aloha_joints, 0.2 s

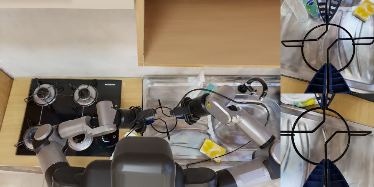R joints -39 -81 30 -116 79 -71 25, 335 -192 148, 5 47 -88, 96 21 16, 5. L joints -47 42 -44 -127 -120 -66 -90, 307 -69 145, 15 -69 -71, -97 -22 0, 5. Camera 23 -27 1203, 37 1 -93, 1 -100 -1
[-0.813, 0.740, -0.765, -2.218, -2.097, -1.160, -1.569, 0.05, -0.684, -1.408, 0.521, -2.024, 1.378, -1.231, 0.435, 0.04]

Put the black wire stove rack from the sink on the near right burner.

[-0.813, 0.740, -0.765, -2.219, -2.097, -1.160, -1.569, 0.00, -0.678, -1.414, 0.517, -2.032, 1.376, -1.223, 0.445, 0.39]
